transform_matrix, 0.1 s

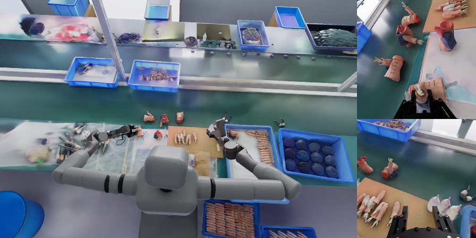R 424 -259 159, 76 31 -57, 37 -93 0, 45. L 445 269 46, 46 -72 -52, -88 -30 -36, 20. Camera -167 -36 1328, 49 0 -87, 5 -100 2
right matrix: 0.531 0.374 0.760 0.424 0.211 -0.927 0.308 -0.259 0.820 -0.003 -0.572 0.159; gripper: 0.045
left matrix: -0.099 -0.884 0.458 0.445 -0.628 -0.301 -0.718 0.269 0.772 -0.359 -0.525 0.046; gripper: 0.020

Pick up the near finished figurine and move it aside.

right matrix: 0.532 0.374 0.760 0.424 0.211 -0.928 0.308 -0.260 0.820 -0.004 -0.572 0.159; gripper: 0.046
left matrix: -0.104 -0.886 0.452 0.444 -0.636 -0.290 -0.715 0.270 0.765 -0.361 -0.533 0.044; gripper: 0.035
